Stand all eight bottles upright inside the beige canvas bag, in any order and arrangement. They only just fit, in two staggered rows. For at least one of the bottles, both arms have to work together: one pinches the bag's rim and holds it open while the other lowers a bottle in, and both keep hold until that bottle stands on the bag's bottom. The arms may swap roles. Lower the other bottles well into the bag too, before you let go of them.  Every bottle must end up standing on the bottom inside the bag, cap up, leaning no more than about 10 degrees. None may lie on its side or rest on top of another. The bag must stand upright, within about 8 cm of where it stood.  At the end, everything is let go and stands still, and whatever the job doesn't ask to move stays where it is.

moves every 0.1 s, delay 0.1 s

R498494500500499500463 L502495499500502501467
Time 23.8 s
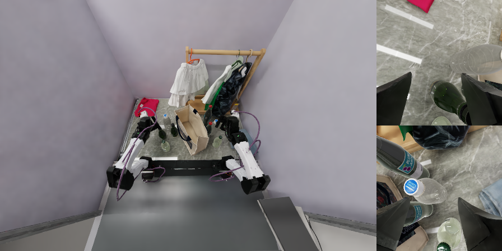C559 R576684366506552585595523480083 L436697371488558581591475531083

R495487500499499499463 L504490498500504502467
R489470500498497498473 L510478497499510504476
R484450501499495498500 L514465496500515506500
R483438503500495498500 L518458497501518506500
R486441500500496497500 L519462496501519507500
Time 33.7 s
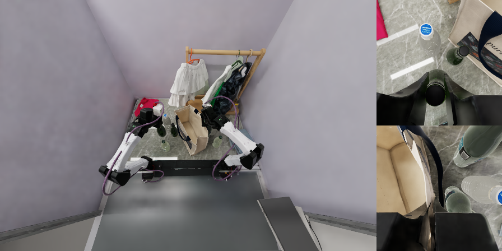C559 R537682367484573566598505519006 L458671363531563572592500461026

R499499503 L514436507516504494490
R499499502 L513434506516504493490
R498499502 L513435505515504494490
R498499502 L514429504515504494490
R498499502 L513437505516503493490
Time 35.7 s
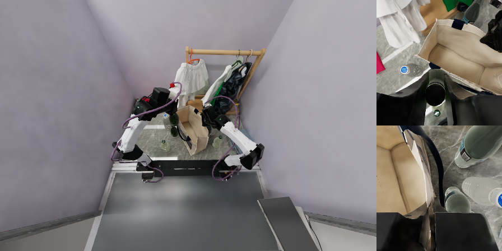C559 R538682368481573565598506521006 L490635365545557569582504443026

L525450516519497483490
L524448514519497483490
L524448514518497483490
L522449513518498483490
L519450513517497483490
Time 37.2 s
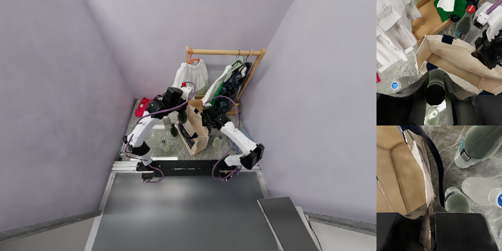C559 R538682368481573565598506521006 L503636369546554570581506442026

L507451507515498483490
L507452507515498483490
L506454507514498484490
L505457506513499485490
L504462504511499487490
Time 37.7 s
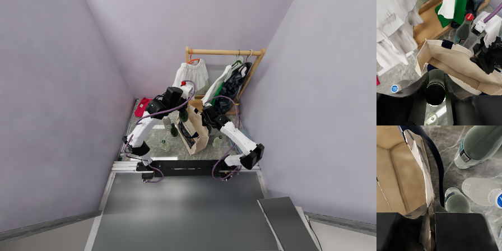C559 R538682368482573566598506521006 L504632370547549573583504444026

L504469503509500490490
L503479503507500493490
L504490504504500496490
L505499504
L504506504
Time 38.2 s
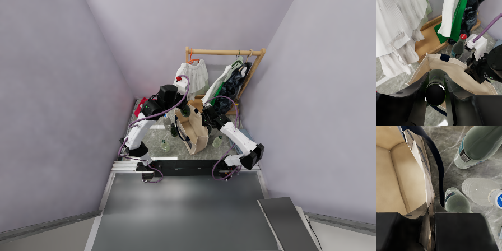C559 R538682368482573566598506521006 L504622370552535578583500445026

L504510503498501503490
L503511503498501503490
L502510502498501503490
L503509502498501503490
L502506501
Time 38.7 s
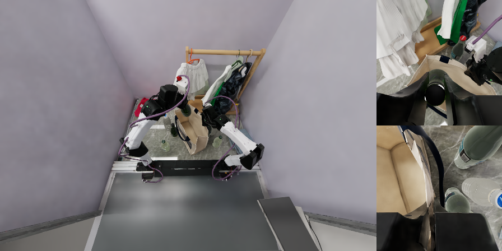C559 R538682368481573566598506521006 L504622371552535578583500445026

L501504501
L501504501
L502507502
L502511503
L503521506497499502490
L503527508497498502490
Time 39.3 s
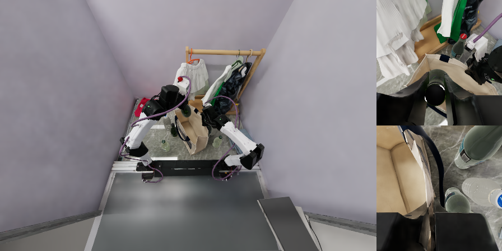C559 R538682368481573566598506521006 L506626372551538577583501444026

L498525509498494500490
L494520511500489497490
L489515514502481496490
L485512516503475495490
L482513518502471495490
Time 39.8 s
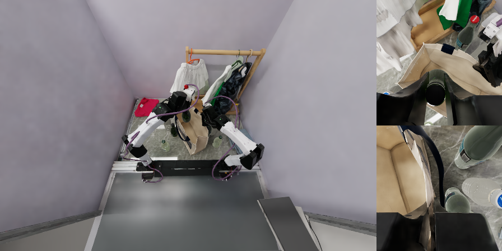C559 R538682368481573566598506521006 L508643376542548577586504450026

L481517518501469496490
L482524518499468497490
L483532520498467499490
L484543522495467501490
L483549521494467502490
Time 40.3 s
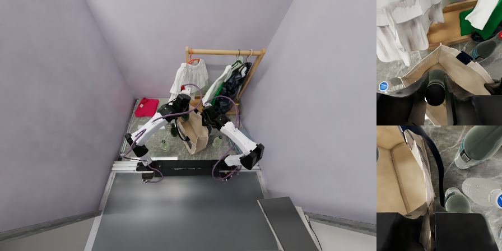C559 R538682368481573566598506521006 L504650383519547586598500478026

L480550518493467503490
L475546515493466503490
L471542512494467503490
L469538510496467503490
L465537506498469504490
